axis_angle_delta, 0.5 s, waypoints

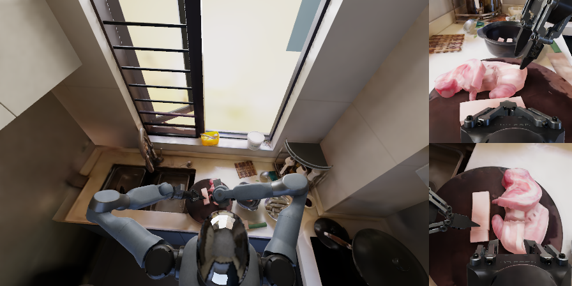R 392 26 326, 30 9 -95, 31 -95 1, 43. L 405 103 280, 15 -81 -57, -98 -18 0, 0. Camera -56 25 1433, 64 4 -76, 8 -100 2

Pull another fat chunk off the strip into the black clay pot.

right position: -1.2 5.0 -1.2; rotation: 0.23 -0.28 0.93 4.1; gripper: 4.5
left position: 0.0 0.0 0.0; rotation: -0.17 0.05 0.98 0.1
